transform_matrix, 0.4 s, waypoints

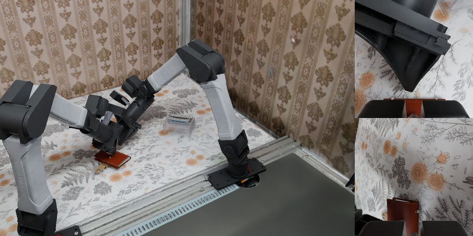R 296 -16 37, -1 76 -65, 39 -59 -70, 0. L 265 26 25, 35 -55 -76, -85 -53 0, 0. Camera -630 252 762, 74 -39 -55, -47 -88 0
right matrix: 0.919 0.394 -0.014 0.296 0.266 -0.593 0.760 -0.016 0.291 -0.702 -0.650 0.037; gripper: 0.000
left matrix: 0.399 -0.849 0.345 0.265 -0.647 -0.528 -0.550 0.026 0.649 -0.004 -0.761 0.025; gripper: 0.000

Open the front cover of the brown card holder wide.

right matrix: 0.931 0.362 -0.044 0.290 0.271 -0.605 0.748 -0.016 0.245 -0.709 -0.662 0.013
left matrix: 0.410 -0.848 0.335 0.264 -0.653 -0.530 -0.541 0.028 0.637 0.003 -0.771 0.023
